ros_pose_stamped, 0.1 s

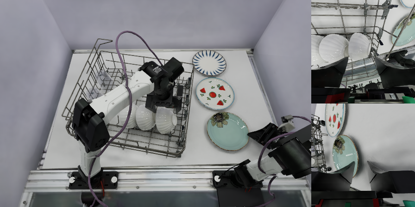R 188 -419 31, 75 29 -59, -17 -78 -60, 41. L 256 -2 167, 16 -20 -97, -16 -97 18, 88. Camera -111 44 856, 50 0 -87, -1 -100 0
right_pose: {position: {x: 0.1884, y: -0.4191, z: 0.0311}, orientation: {x: -0.867, y: 0.207, z: -0.371, w: 0.258}}
right_gripper: {position: 0.0415}
left_pose: {position: {x: 0.2556, y: -0.0015, z: 0.1675}, orientation: {x: 0.989, y: -0.074, z: 0.087, w: 0.095}}
left_gripper: {position: 0.0876}

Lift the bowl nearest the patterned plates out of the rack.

right_pose: {position: {x: 0.1758, y: -0.3960, z: 0.0411}, orientation: {x: -0.859, y: 0.235, z: -0.332, w: 0.310}}
right_gripper: {position: 0.0416}
left_pose: {position: {x: 0.2480, y: 0.0055, z: 0.1676}, orientation: {x: 0.991, y: -0.075, z: 0.071, w: 0.083}}
left_gripper: {position: 0.0883}
